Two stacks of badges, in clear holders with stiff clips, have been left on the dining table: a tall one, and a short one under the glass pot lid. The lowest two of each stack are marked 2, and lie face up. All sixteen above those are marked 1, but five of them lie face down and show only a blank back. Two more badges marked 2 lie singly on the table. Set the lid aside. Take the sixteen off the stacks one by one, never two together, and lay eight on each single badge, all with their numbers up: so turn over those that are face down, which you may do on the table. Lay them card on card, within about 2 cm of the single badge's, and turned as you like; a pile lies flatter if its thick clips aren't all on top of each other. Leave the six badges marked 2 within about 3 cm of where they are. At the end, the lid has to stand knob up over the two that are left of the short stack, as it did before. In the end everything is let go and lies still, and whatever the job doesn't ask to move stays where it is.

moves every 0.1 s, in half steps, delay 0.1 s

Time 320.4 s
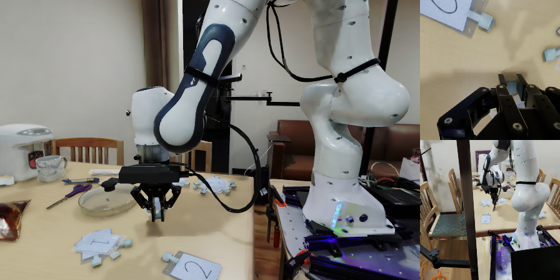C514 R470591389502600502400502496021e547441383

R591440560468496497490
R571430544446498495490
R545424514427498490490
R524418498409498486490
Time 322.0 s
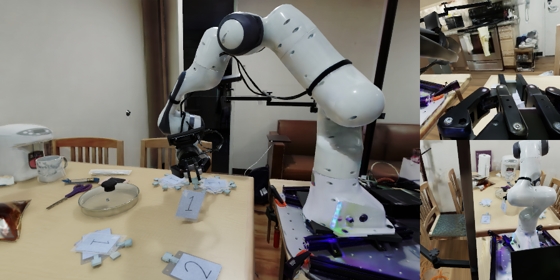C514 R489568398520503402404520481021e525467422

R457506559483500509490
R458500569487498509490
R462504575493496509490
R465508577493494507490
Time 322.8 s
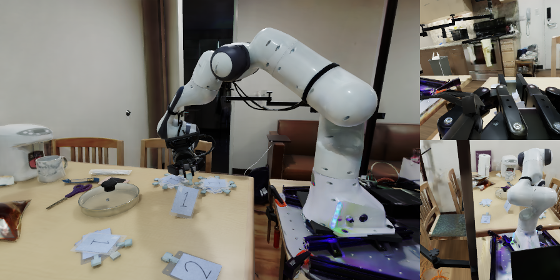C514 R483570414522497402404516478021e522483433

R474528566501492508490
R474530566501490508490
R477534562513490511490
R477538560525488514490
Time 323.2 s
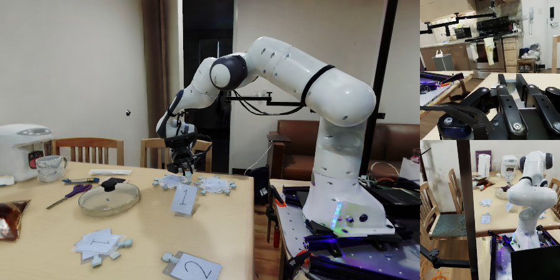C514 R481572422525498403404515475021e522489436

R477542556543486520490
R477548554558486525490
R478550548570484530490
R481548541578484533490
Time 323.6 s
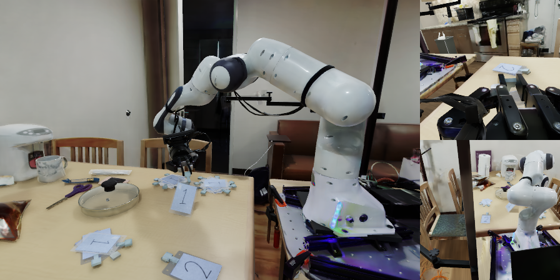C514 R479577431529520406405514473021e522486434

R486542529579484535490
R492538521579484535490e527358398
R497534518577484537490e541356395
R501530514575486536490
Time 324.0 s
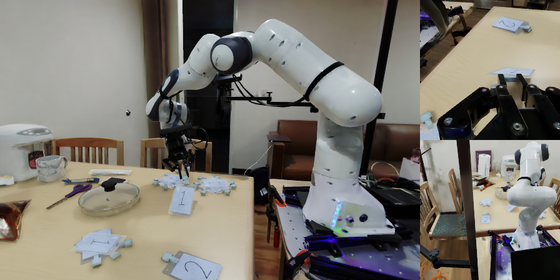C514 R476584437531559426405514471021e523472423

R505528512573486536490
R507524511573486536490
R507528511571488536490
R507530513571488536490
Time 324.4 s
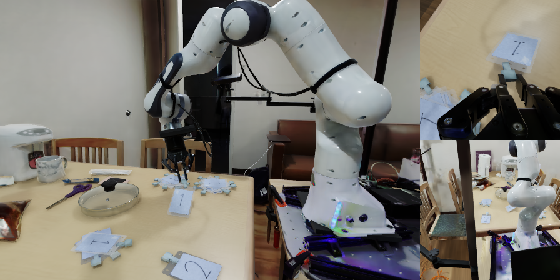C514 R475590442524587456406510469021e529457410

R507532511566492532490
R507532511560494529490
R507530509546494524490
R507528511535496519490
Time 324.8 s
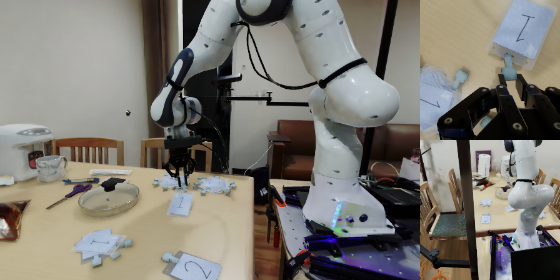C514 R474597444511599487406506467021e533450400

R507526513525498516490
R503524514521498514490
R499514510513498509490
R496508504507500507490
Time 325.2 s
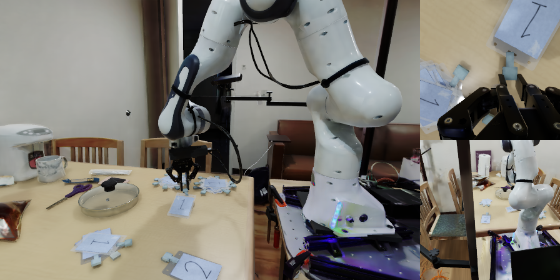C514 R476601446505600500406504466021e533450397

R494504501
R494502499
R494502499
R494502499
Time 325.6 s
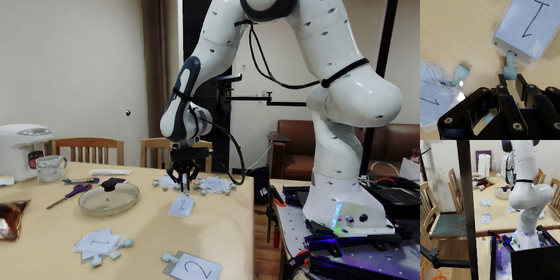C514 R476601446504600501406504466021e533450397

R494502499
R494502498
R494500498
R496500498
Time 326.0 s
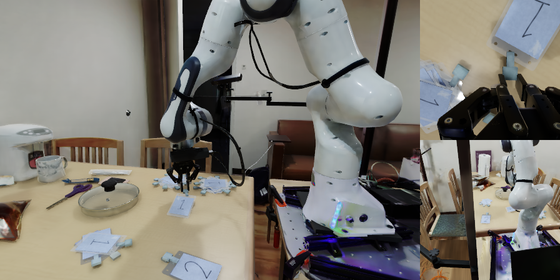C514 R475601446503600501406503467020e533450396

hold
hold
hold
hold
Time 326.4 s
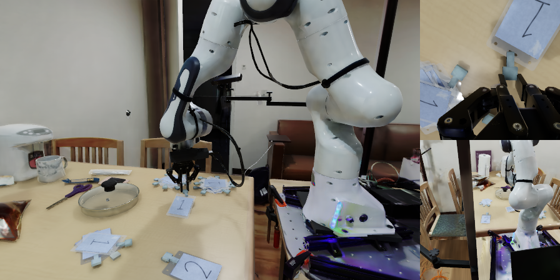C514 R475601446503600501406503467020e533450396

R498480502
R498462502
R499442530496514502490
R501426554492530501490
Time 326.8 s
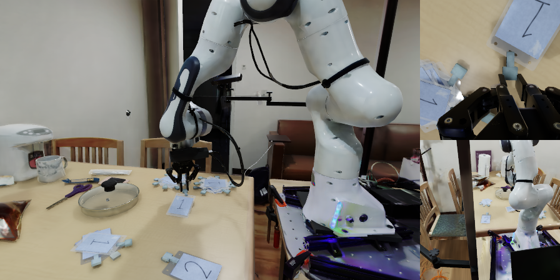C514 R474600447502600502406502467020e534449397

R508432601484556503490
R511442635478578502490
R511466661474592502490
R509486677472596500490
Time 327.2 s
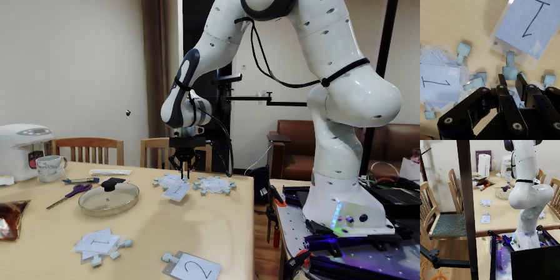C514 R476591464498600495400498498020e535449403

R502506665474590498490
R498522648476580494490
R493534610481562492490
R489540579483546493490e464566565
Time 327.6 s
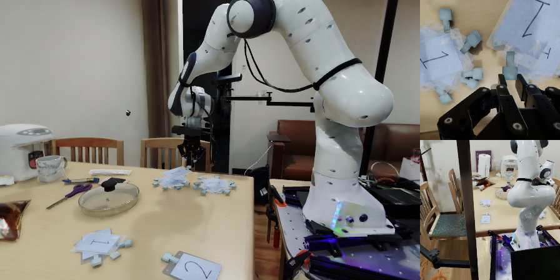C514 R478592488492599486408498539020e532455414

R486544545489528493490e474554550
R486546521490518495490
R490538505490512497490
R492528499492508497490
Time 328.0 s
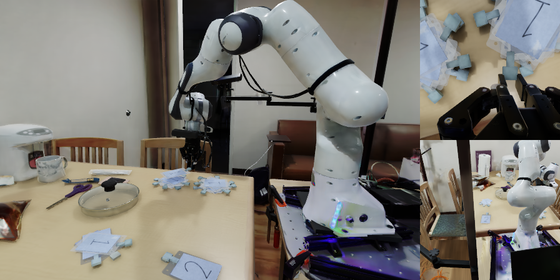C514 R477599494493599484412501548020e528462420

R496518502494506498490
R496512502494506498490
R496504502496506500490
R498502502496506500490
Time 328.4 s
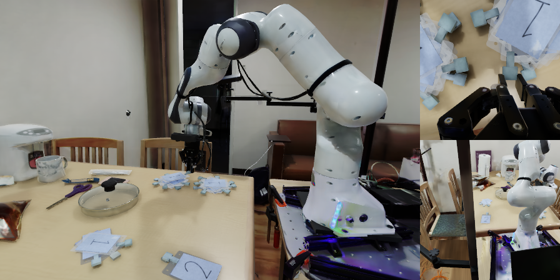C514 R476601493493598484412502548020e526465421

R498498504496506500490
R500498504496506500490
R500498504496506500490
R500498504496506500490
R500498502496504500490
